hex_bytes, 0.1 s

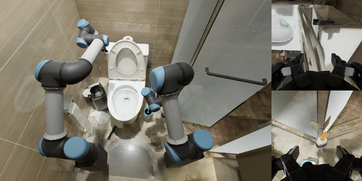R 229 1155 646, 52 83 19, 35 0 -94, 80. L -252 846 1003, 44 88 17, -5 -16 99, 61. Camera 1641, 0 84 55, 100 0 0

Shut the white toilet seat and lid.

8008008008008008000D77E980081C81B7F67D345B
